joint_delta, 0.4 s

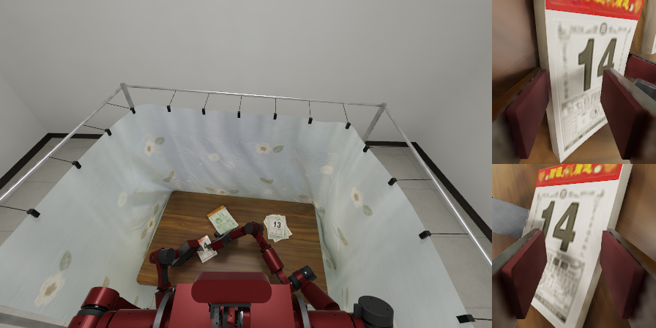R joints 135 -106 -115 -46 51 72 -23, 431 149 31, -3 74 -67, 70 -46 -54, 36. L joints -80 -117 98 -129 -3 96 -31, 394 219 29, 40 -50 -77, 40 -66 63, 36. Camera -66 -11 1236, 69 -2 -72, 0 -100 3

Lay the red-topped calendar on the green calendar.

R504500503479498521522499 L493497504478496526495499
